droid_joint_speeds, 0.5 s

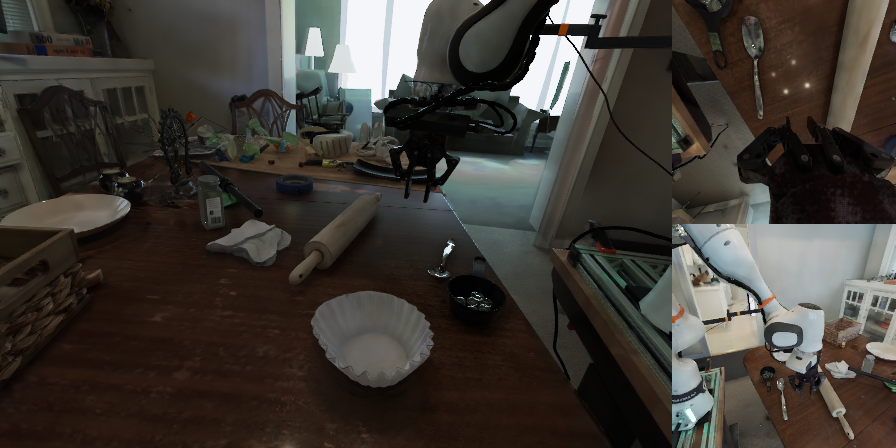R joints -41 2 20 -146 -3 150 83, 434 -169 98, 2 -2 -100, 98 -21 2, 37. Camera 452 530 334, 19 -89 -42, -97 -23 5

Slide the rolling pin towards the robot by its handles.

[-0.04, 0.23, -0.06, 0.33, -0.09, -0.11, -0.05, 0.48]
